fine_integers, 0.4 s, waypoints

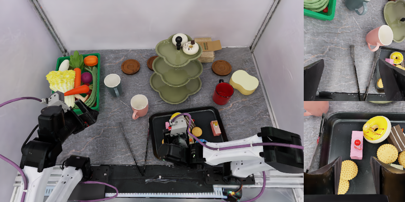R 163 -72 93, 89 20 -42, 21 -98 -1, 49. L 176 267 230, 83 -8 -55, 22 -87 45, 92. Camera -167 -26 940, 50 5 -86, 2 -100 -5
16256,-7215,9259,-25336,-2686,-16234,4936,17559,26738,23042,24558,5951,12859,9197

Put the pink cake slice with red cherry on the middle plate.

16331,-7476,9366,-25459,-2674,-16386,4804,17559,26740,23043,24554,5944,12879,9196
